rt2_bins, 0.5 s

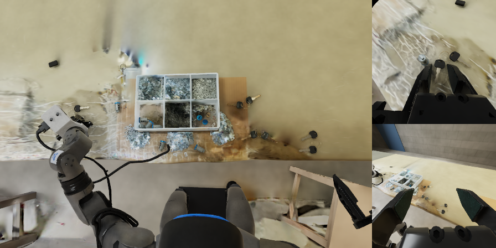R 166 -269 244, 88 40 -27, 41 -91 -1, 82. L 311 388 10, 52 49 -70, 68 -73 0, 30. Camera 150 6 701, 21 6 -97, 1 -100 -6

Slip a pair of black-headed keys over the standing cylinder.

0 128 128 128 128 128 128 0 128 128 126 128 128 128 161
